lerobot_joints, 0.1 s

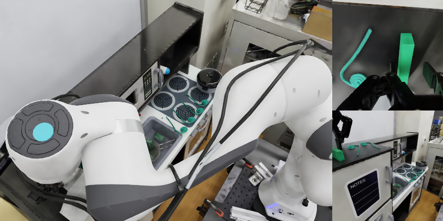R joints 23 16 27 -76 -22 103 50, 535 449 400, 34 -1 -94, 1 100 -1, 44. Camera 215 506 964, 31 -50 -81, -85 -53 0
{"j1.pos": 23.0, "j2.pos": 16.3, "j3.pos": 26.7, "j4.pos": -76.2, "j5.pos": -22.3, "j6.pos": 103.4, "j7.pos": 49.7, "grip.pos": 49}

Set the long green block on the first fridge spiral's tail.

{"j1.pos": 21.8, "j2.pos": 14.1, "j3.pos": 26.6, "j4.pos": -80.4, "j5.pos": -22.0, "j6.pos": 106.6, "j7.pos": 49.8, "grip.pos": 50}
